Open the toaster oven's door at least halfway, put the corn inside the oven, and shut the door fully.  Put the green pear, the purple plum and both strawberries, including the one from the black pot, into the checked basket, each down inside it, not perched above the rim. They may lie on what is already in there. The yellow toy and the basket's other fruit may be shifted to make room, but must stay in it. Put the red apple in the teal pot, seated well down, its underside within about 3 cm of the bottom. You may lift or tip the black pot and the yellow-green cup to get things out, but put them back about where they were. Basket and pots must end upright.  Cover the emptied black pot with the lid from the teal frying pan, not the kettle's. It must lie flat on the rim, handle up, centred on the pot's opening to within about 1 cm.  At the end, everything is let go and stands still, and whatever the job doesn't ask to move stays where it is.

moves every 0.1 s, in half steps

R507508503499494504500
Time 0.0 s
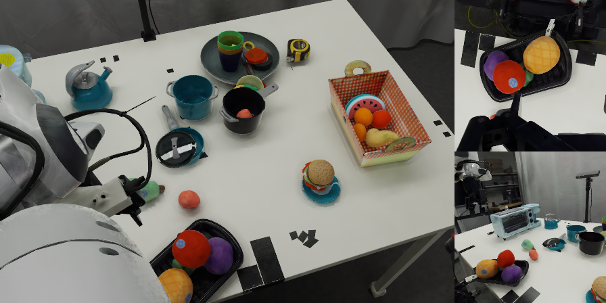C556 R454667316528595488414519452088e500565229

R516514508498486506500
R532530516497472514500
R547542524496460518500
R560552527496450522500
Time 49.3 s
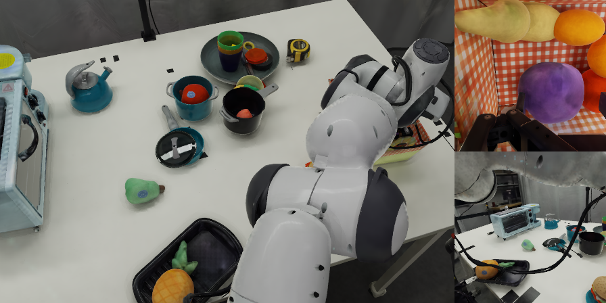C556 R608722419511597519480483596080e533629312

R499496497
R499496497
R499496497
R499496497
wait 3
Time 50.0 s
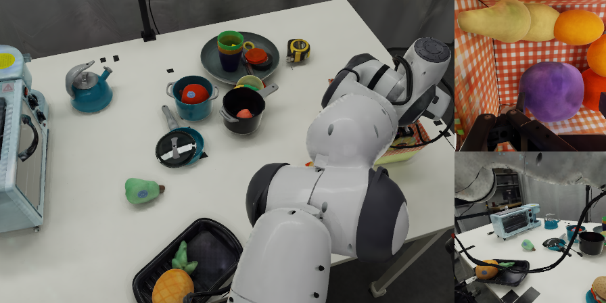C556 R608721419511598519480483597080e532628312

hold
R497484501
R499466502
R497424501
R498390499
R482366491
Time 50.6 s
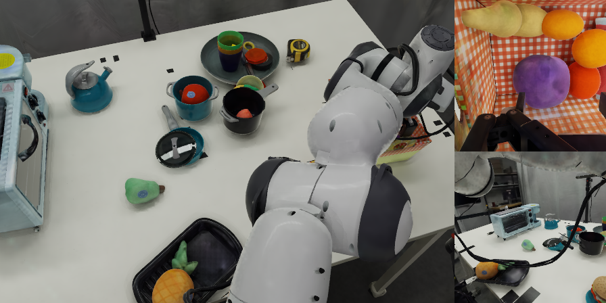C556 R608711420509597521480481596080e531623310

R464356482
R421394466494502498500
R385434453490504498500
R360478441487504500500
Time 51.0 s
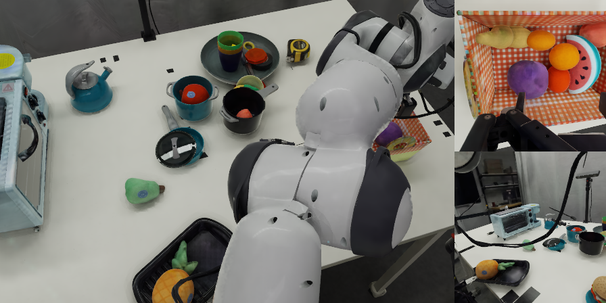C556 R596694418507598520479482596080e524609307

R351502435488506498500
R353512436493508497500
R358512436493510495500
R364508436496510494500
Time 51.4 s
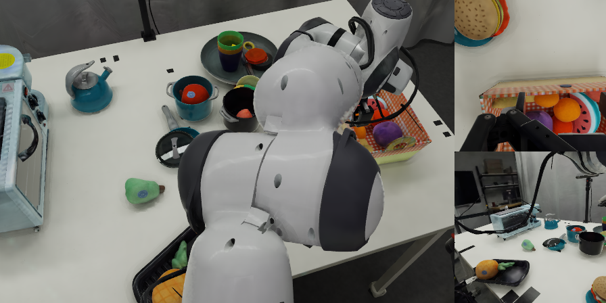C556 R571697411504599514479487597080e511596302

R367504439496510494500
R368500442498508495500
R370498447498508495500
R373496450500508494500
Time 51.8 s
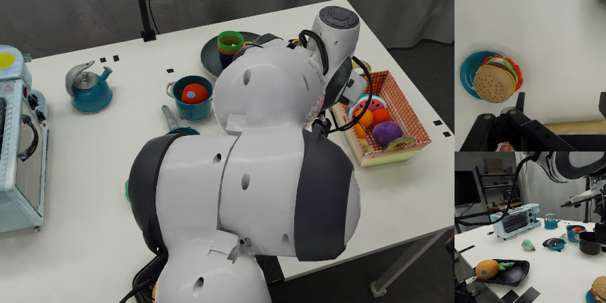C556 R547699403502599510480490597080e502587294

R374496455500508494500
R375496457500510494500
R376496462500510494500
R377494464502510494505
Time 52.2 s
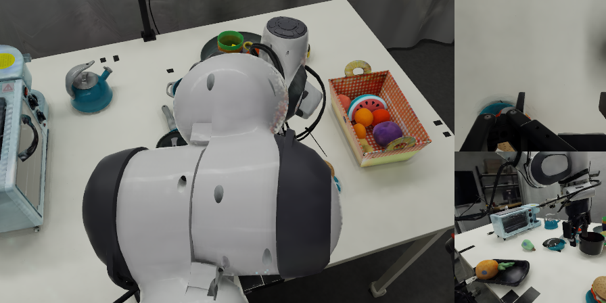C556 R523701394501600506481494598081e495581287

R377494469502508494505
R376494471502508494500
R375494474504508495500
R372494477504508495500
